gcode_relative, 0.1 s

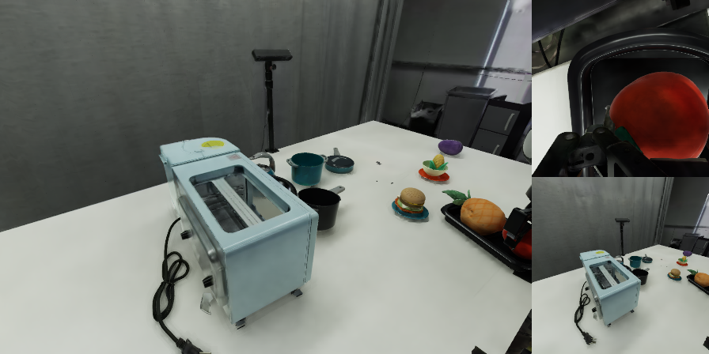R 296 -187 42, -2 1 -100, 37 93 0, 70. Camera 289 567 484, 70 -51 -50, -60 -80 -1

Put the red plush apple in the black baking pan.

G91 G1 X0.0 Y0.0 Z0.0 A0.0 B0.0 C0.0 S34.9
